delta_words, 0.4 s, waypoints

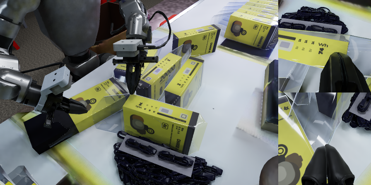R -157 359 310, 77 63 13, 16 1 -99, 0. L -33 319 335, -11 65 -75, -97 10 22, 0. Camera 446, -3 70 71, 100 5 0

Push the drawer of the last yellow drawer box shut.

R left 127 down 14 near 41 cw 11 tipleft 7 L left 65 down 33 away 44 cw 1 tipleft 1
